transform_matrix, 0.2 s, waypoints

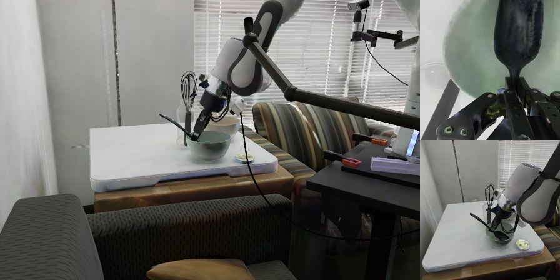R 623 192 67, 37 19 -91, -47 88 0, 12. Camera -153 1066 405, 61 -74 -28, -77 -63 1
matrix: -0.804 -0.466 0.369 0.623 -0.424 0.885 0.193 0.192 -0.417 -0.001 -0.909 0.067; gripper: 0.012

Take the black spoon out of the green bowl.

gripper: 0.000
